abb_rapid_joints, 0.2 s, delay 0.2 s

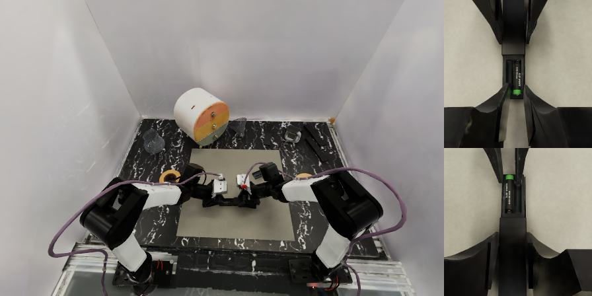R joints 27 103 40 10 -51 -44, 260 -48 24, 0 86 -50, 100 0 0, 34. L joints -31 100 42 8 47 41, 255 29 38, 1 -85 -53, -100 0 -1, 15. Camera -81 8 817, 62 2 -78, -1 -100 -3
T_ROB_R: MoveAbsJ [26.6,102.6,40.3,10.1,-50.8,-44.5], vmax, fine, tool0;
T_ROB_R: g_MoveTo 33.9;
T_ROB_L: MoveAbsJ [-30.8,100.1,42.2,7.8,47.1,41.4], vmax, fine, tool0;
T_ROB_L: g_MoveTo 15.4;

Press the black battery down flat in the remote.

T_ROB_R: g_MoveTo 17.5;
T_ROB_L: MoveAbsJ [-30.8,100.1,42.2,7.6,47.1,41.4], vmax, fine, tool0;
T_ROB_L: g_MoveTo 5.2;
